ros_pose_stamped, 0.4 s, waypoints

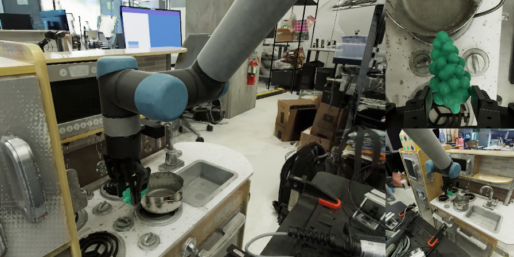R 645 117 127, -1 0 -100, -100 -6 1, 41. Camera 213 393 478, 61 -70 -36, -75 -66 2
pose: {position: {x: 0.6445, y: 0.1166, z: 0.1271}, orientation: {x: 0.726, y: -0.687, z: -0.004, w: 0.004}}
gripper: {position: 0.0409}

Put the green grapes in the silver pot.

pose: {position: {x: 0.6662, y: 0.0078, z: 0.1283}, orientation: {x: 0.797, y: -0.604, z: -0.004, w: -0.001}}
gripper: {position: 0.0008}
